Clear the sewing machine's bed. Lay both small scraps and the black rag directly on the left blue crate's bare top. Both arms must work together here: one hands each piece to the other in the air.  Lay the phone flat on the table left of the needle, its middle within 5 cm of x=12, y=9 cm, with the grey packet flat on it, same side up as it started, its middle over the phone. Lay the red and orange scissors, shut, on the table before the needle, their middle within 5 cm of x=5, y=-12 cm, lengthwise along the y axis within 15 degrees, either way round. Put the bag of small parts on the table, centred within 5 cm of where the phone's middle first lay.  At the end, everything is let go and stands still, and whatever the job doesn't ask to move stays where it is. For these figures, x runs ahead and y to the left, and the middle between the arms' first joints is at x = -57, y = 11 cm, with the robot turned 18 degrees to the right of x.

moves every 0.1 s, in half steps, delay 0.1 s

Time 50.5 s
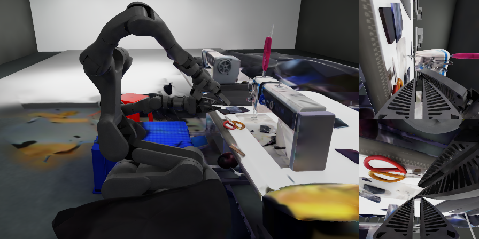C520 R564612613569567529462499593014e465512525 L554614611597500477499400499015e405636679

L524500498
L521500494
L518500494
L514500497500500500495
L508498499500500500495
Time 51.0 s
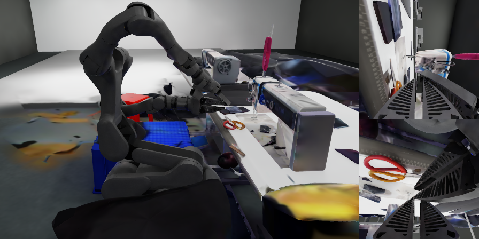C520 R564612613569567529462499592014e465512525 L558614610597500477499400499013e409636678

L504500500500500500495
L502502500500500500495
hold
hold
hold
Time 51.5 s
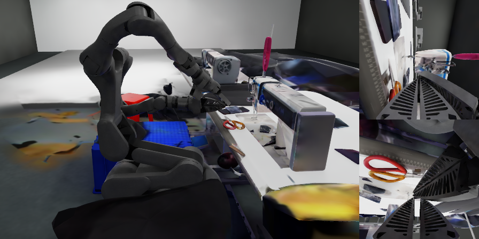C520 R564612613569567529462499592013e465512525 L559614610597499477499400499001e410636678

hold
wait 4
R500498500500500500507
hold
hold
R500500500500500500495
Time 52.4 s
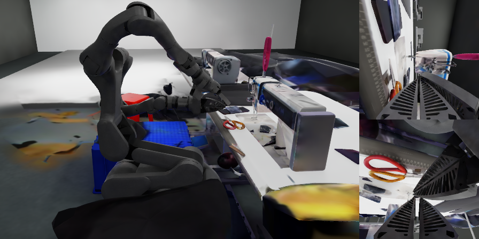C520 R564612613569567529462499592009e465512525 L559614610597500477499400499001e411636678

R500500500500500500495
hold
hold
hold
R500500500500500500534
